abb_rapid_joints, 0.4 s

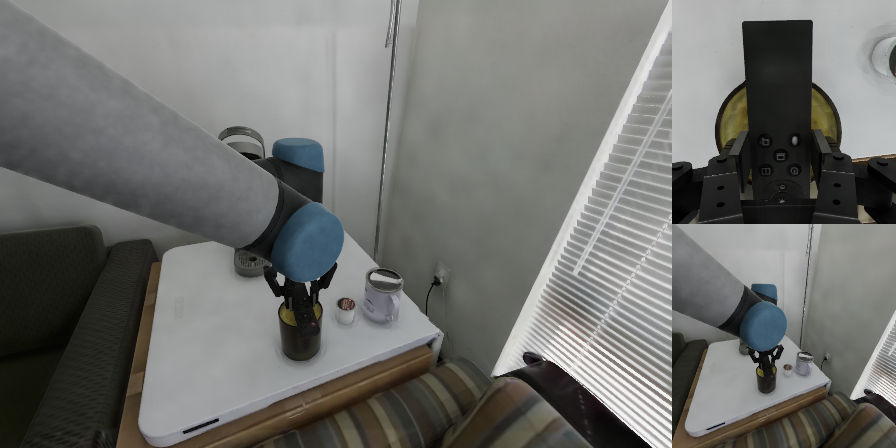R joints -197 -53 93 -130 -90 -67, 668 -64 130, 0 0 -100, 77 -64 0, 35. Camera 337 -334 521, 76 46 -46, 54 -84 4
MoveAbsJ [-197.0,-53.2,92.7,-129.6,-90.1,-67.3], vmax, fine, tool0;
g_MoveTo 35.5;

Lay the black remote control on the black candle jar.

MoveAbsJ [-196.9,-52.8,92.8,-130.0,-90.1,-67.2], vmax, fine, tool0;
g_MoveTo 0.0;
